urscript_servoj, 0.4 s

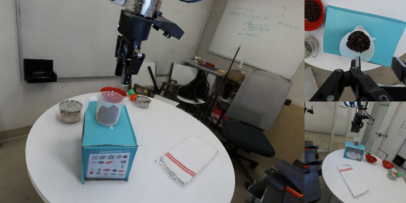R joints -1 23 21 -112 -17 138 -42, 608 206 336, 11 -3 -99, -95 28 -12, 51. Camera 253 491 490, 57 -71 -41, -68 -69 25
servoj([-0.0094, 0.3967, 0.3694, -1.9475, -0.3043, 2.4001, -0.7370])
rq_move(101)

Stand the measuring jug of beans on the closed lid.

servoj([-0.0374, 0.3348, 0.3921, -2.0030, -0.2473, 2.3656, -0.7850])
rq_move(102)
